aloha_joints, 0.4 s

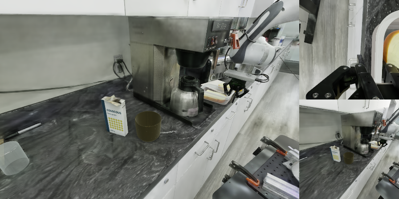R joints -14 9 -8 -142 18 147 35, 434 -160 20, 2 17 -99, 96 27 6, 26. Camera 53 634 438, 75 -46 -48, -53 -85 -1
[-0.248, 0.160, -0.148, -2.481, 0.320, 2.566, 0.606, 0.30]

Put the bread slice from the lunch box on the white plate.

[-0.242, 0.158, -0.148, -2.486, 0.319, 2.572, 0.586, 0.29]
